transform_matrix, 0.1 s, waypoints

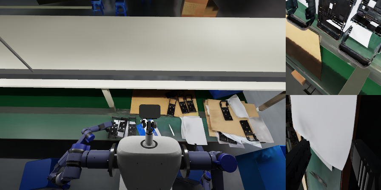R 178 -453 56, 85 1 -53, -53 -3 -85, 31. L 346 331 144, 46 -51 -73, -8 79 -61, 80. Camera -94 32 1398, 52 0 -85, 1 -100 0
right matrix: 0.028 -0.530 0.848 0.178 -0.999 -0.031 0.014 -0.453 0.018 -0.848 -0.530 0.056; gripper: 0.031
left matrix: -0.883 -0.079 0.463 0.346 -0.337 0.792 -0.509 0.331 -0.327 -0.606 -0.726 0.144; gripper: 0.080

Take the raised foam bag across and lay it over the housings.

right matrix: -0.004 -0.358 0.934 0.169 -1.000 0.004 -0.002 -0.457 -0.003 -0.934 -0.358 0.041
left matrix: -0.884 -0.080 0.461 0.346 -0.337 0.792 -0.509 0.331 -0.324 -0.606 -0.727 0.145; gripper: 0.079
